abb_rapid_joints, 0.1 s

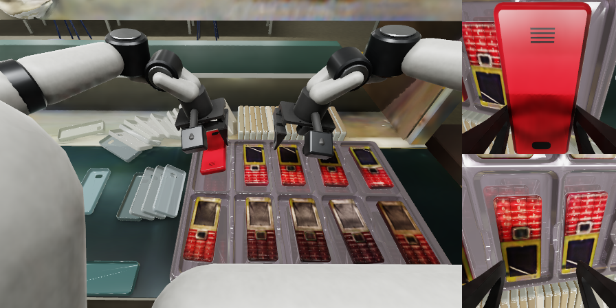R joints -61 53 -56 -112 -20 -43 -75, 430 -71 146, 0 18 -98, 1 98 18, 66. L joints -57 54 -51 -104 -22 -55 -68, 449 101 140, -2 -28 -96, 1 96 -28, 55. Torso joints 529. Base. Camera 63 61 500, 70 0 -72, 0 -100 0
T_ROB_R: MoveAbsJ [-60.8,53.3,-55.6,-111.8,-19.9,-43.3,-75.0], vmax, fine, tool0;
T_ROB_R: g_MoveTo 65.6;
T_ROB_L: MoveAbsJ [-56.8,54.4,-50.6,-103.9,-21.6,-55.2,-68.1], vmax, fine, tool0;
T_ROB_L: g_MoveTo 55.0;
Set_torso [529.3];
Set_base [0.0,0.0,0.0];

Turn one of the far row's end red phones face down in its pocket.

T_ROB_R: MoveAbsJ [-63.3,50.4,-57.6,-109.8,-19.5,-41.8,-81.8], vmax, fine, tool0;
T_ROB_R: g_MoveTo 66.4;
T_ROB_L: MoveAbsJ [-61.4,50.4,-54.7,-102.2,-20.9,-52.0,-78.3], vmax, fine, tool0;
T_ROB_L: g_MoveTo 44.6;
